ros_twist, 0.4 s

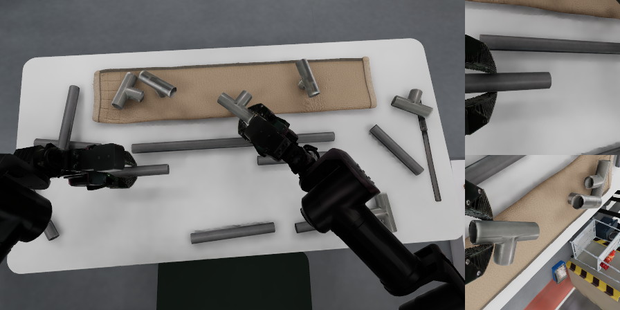R 596 -23 72, 66 43 -62, 72 -60 35, 32. L 454 266 68, 9 -40 -91, -100 -6 -7, 26. Camera 318 39 842, 22 -3 -97, -2 -100 3

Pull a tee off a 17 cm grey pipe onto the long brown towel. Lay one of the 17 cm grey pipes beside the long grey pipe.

right_twist: {linear: {x: 0.093, y: -0.105, z: -0.002}, angular: {x: 0.01, y: -0.01, z: -0.40}}
right_gripper: {position: 0.000}
left_twist: {linear: {x: 0.031, y: -0.100, z: -0.015}, angular: {x: 0.02, y: -0.08, z: 0.01}}
left_gripper: {position: 0.000}
